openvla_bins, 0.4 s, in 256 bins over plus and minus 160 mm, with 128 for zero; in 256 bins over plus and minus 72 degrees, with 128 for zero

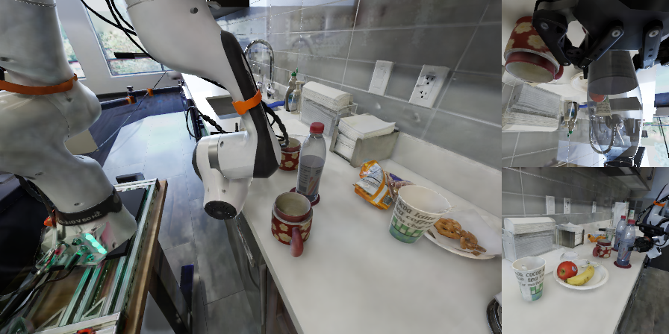R -2 -88 694, 17 -53 83, -98 -6 17, 64. Camera 412, -4 -83 -56

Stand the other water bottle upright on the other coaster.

127 129 128 127 128 128 254
